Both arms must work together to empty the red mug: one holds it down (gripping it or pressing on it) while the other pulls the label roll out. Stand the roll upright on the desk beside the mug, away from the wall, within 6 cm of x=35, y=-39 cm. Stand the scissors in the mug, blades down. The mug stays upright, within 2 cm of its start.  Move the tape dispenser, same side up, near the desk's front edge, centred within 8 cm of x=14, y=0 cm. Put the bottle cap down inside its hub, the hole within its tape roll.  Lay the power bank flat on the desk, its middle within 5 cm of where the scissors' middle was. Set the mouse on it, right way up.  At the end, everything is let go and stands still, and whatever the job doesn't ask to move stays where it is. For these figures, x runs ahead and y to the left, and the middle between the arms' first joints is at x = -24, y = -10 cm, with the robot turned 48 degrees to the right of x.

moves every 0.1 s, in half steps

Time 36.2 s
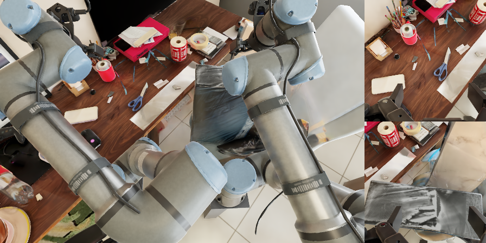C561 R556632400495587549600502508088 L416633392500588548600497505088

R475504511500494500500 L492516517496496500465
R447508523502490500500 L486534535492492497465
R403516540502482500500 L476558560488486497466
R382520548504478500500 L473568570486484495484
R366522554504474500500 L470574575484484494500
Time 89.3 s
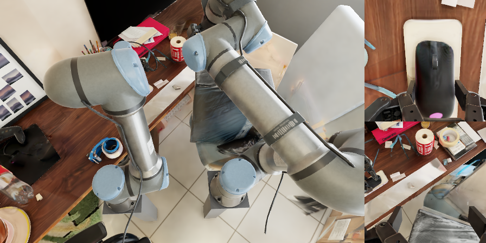C561 R519633419487588545596500529088 L435733428500600500577500437056

L502502498500500500524
L502500500500500500524
L500500500500500500517
hold
hold
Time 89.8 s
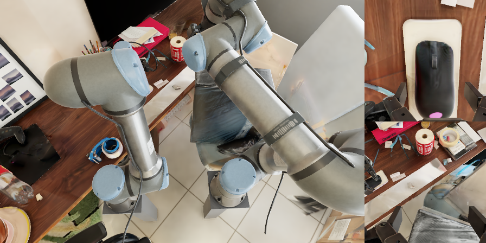C561 R519633419487588545596500529088 L435733428500600500577500437080

hold
L500480500
L500460500
L500424502
L500402502
L500388502
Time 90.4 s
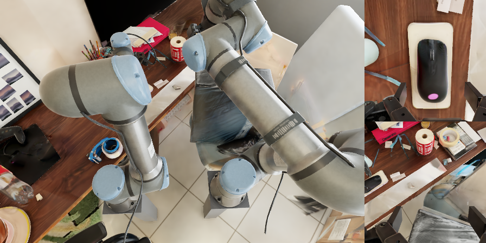C561 R519633419487588545596500529088 L435719428500600500577500437080

L500388502
L500410502
L500428502
L500464500
L500482500
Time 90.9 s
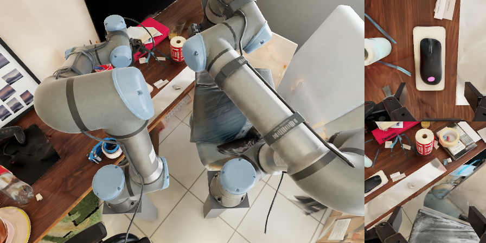C561 R519633419487588545596500529088 L435703428500600500577500437080

hold
hold
hold
hold
hold
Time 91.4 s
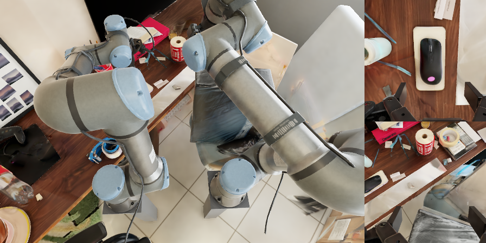C561 R519633419487588545596500529088 L435703428500600500577500437080

hold
hold
hold
hold
hold
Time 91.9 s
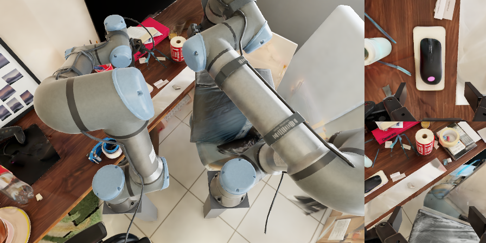C561 R519633419487588545596500529088 L435703428500600500577500437080

hold
hold
hold
hold
hold
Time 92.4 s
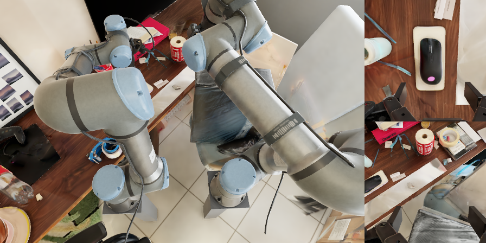C561 R519633419487588545596500529088 L435703428500600500577500437080

done
